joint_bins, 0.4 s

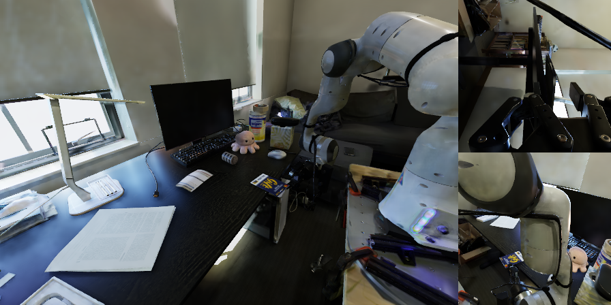R joints -49 65 -5 -111 61 83 -89, 348 -99 3, 37 93 1, -2 0 100, 45. Camera 215 531 452, 50 -75 -44, -84 -54 -5

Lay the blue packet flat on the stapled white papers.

130 126 131 123 131 132 127 131
